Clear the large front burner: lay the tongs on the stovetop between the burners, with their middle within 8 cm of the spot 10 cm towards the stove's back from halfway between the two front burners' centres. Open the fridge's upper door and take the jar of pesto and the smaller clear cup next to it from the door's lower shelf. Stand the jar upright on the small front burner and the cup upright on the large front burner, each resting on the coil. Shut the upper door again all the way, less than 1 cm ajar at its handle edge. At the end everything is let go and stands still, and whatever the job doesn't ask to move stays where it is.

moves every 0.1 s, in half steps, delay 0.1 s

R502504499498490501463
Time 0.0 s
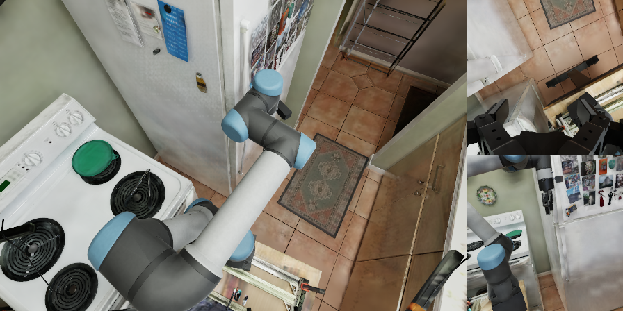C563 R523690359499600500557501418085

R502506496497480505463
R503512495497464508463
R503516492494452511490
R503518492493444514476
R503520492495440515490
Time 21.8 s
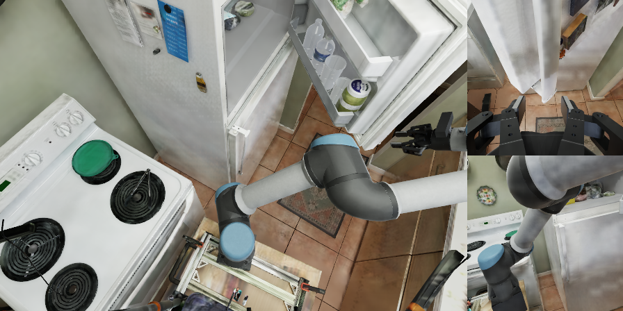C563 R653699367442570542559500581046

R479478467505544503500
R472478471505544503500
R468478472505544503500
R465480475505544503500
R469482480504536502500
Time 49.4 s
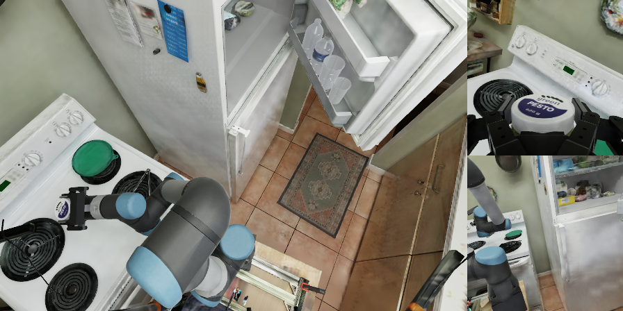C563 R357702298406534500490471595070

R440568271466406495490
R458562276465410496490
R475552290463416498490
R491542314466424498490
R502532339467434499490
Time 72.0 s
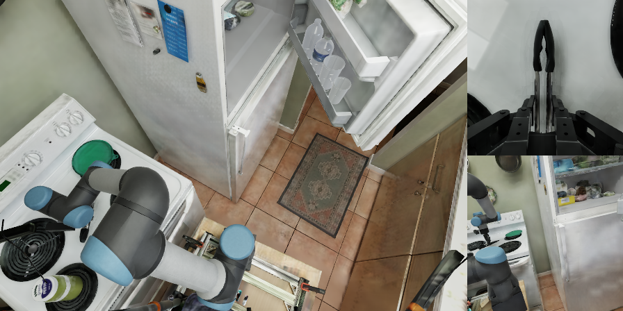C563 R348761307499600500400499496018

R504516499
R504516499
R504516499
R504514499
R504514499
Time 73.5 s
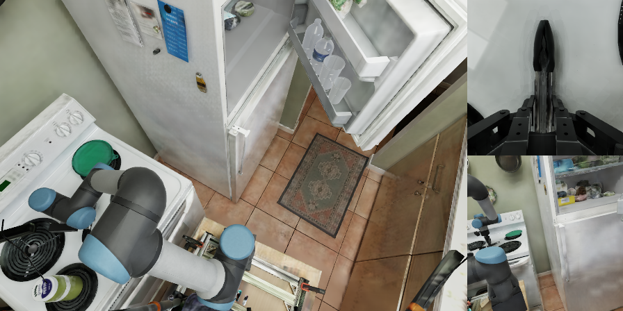C563 R348765307499600500400499496018

R504506499
R504506499
R504506499
R504504499
R503504500
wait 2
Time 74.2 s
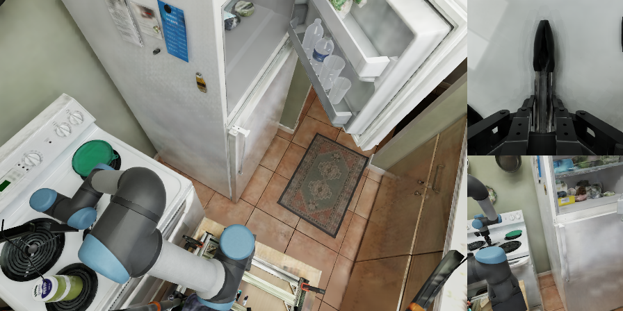C563 R348766307500600500400500496018

hold
R500500500500500500540
R500500500500500500540
R500498500500500500540
R500498500500500500540
R500498500500500500540
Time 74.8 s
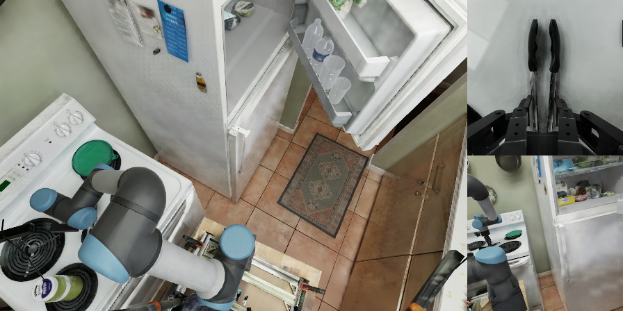C563 R348766307500600500400500496033

R500498500500500500540
R500498500500500500530
R500498500500500500527
R500498500500500500520
R500496500500500500507
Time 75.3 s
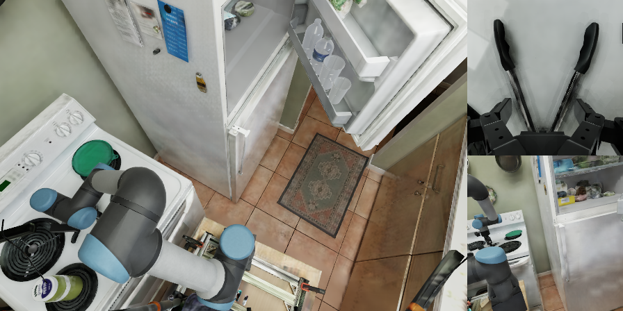C563 R348766307500600500400500496081

R500484500
R498472501
R498460501
R496452501
R496456501
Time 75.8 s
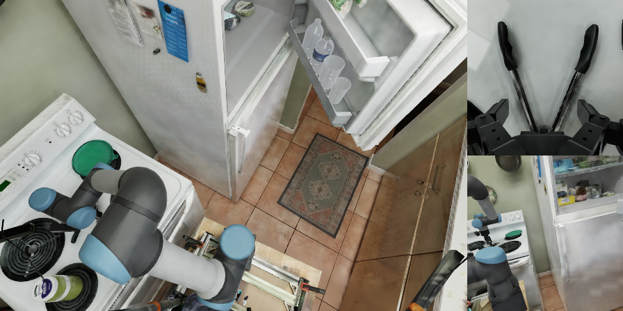C563 R349765307501600500400501496085

R496454501
R496452501
R496448501
R496444501
R496442501
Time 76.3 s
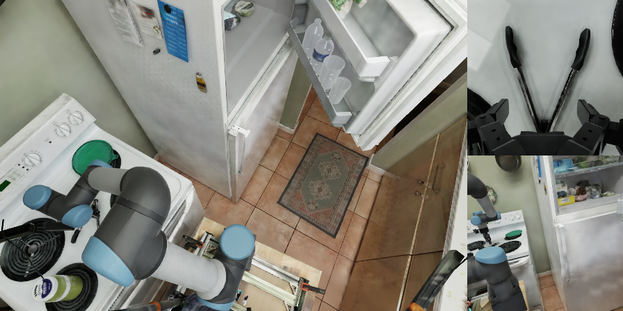C563 R349759307501600500400501496085

R494442502
R494454502
R494466502
R496478501
R496484501
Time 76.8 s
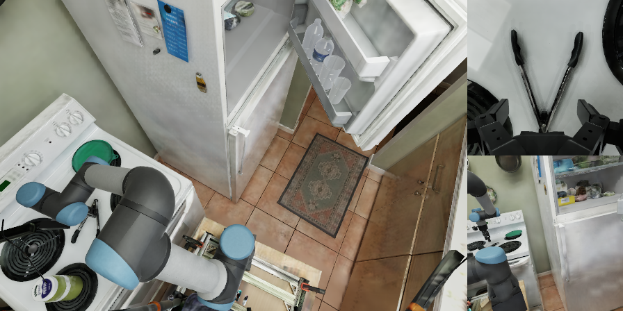C563 R349753307501600500400501496085

R496490501
R497494500
hold
hold
hold
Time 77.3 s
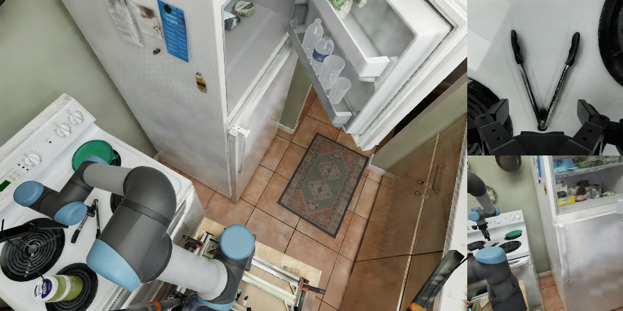C563 R348751307500600500400500496085

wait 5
R502504499
hold
R505502509500502500500
R513498536505510503500
R528490577512522508500
R548478628520536514500
R576464678528554520500
R609450721537570526500
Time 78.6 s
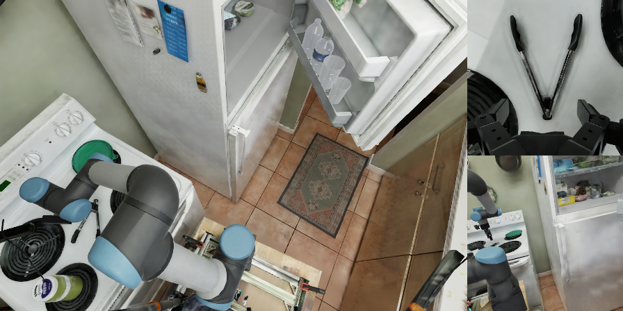C563 R351750315497600505400497504085

R594456683531558523500
R626446704537568526500
R663434719545580530500
R639444676537566524500
R683430693544580528500
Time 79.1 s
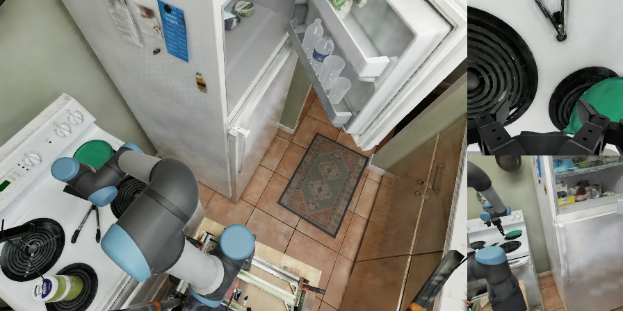C563 R368743345490596525408481535085

R641446640533560522500
R691430654541576528500
R742416660550590533500
R706430628544576528500
R753416621550588533500
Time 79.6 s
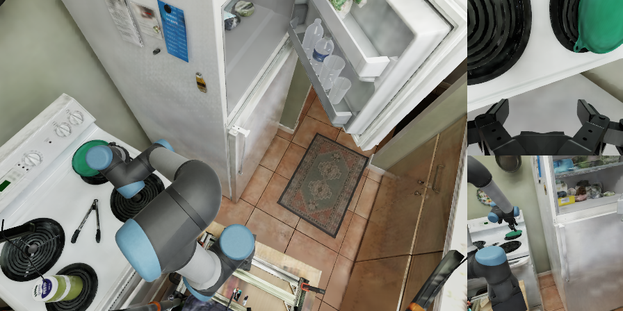C563 R394734370491587549431459560085

R692436582538566525500
R738424574546578529500
R777414555556590533500
R730430538545574527500
R760422514553584530500
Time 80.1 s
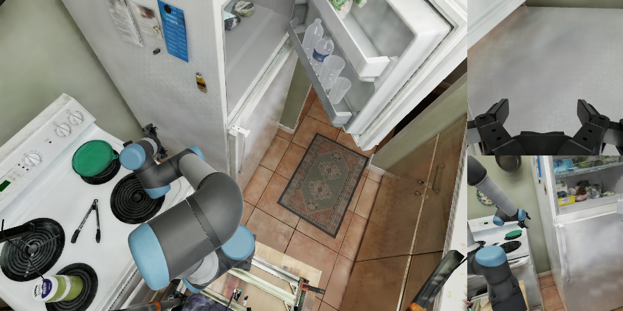C563 R429723384504572569467435569085

R772420485557588532500
R717436480547570526500
R728434457552574526500
R722438435554572525500
R719440417554574525500
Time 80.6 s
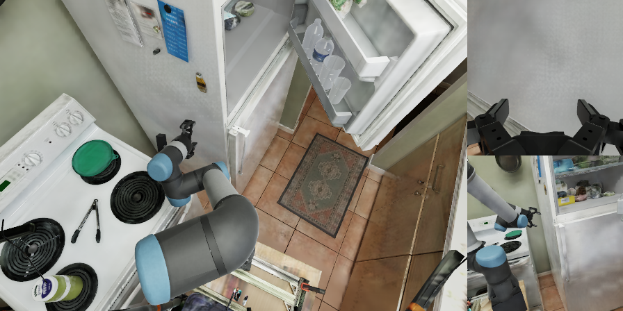C563 R465713384526554580505416555085

R702446408552570523500
R667454412546558519500
R622466427535544512500
R578478450522528507500
R545486469512516505500
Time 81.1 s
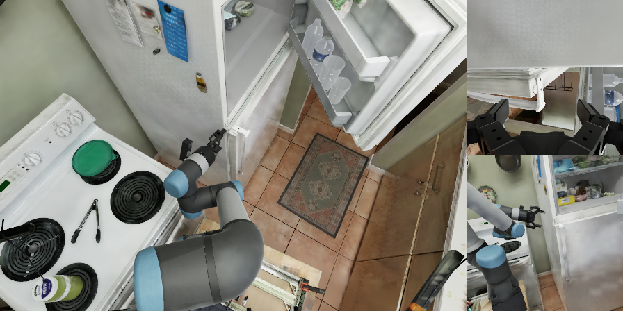C563 R493705372547538580528408527085

R524492485507508502500
R512496492
R506498498
R504498499
hold
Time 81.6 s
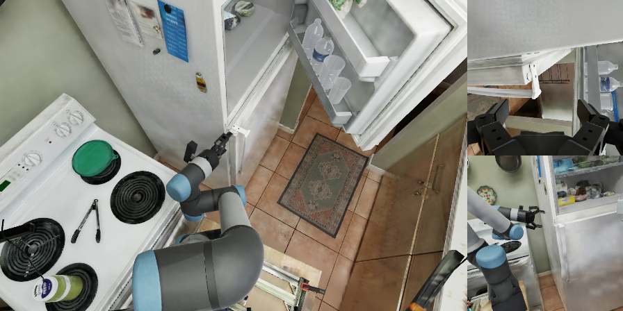C563 R497704369551535579530407522085

hold
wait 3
R502500506500502503500
R511496522504506510500
R527490546509510522500
R549480574518518535500
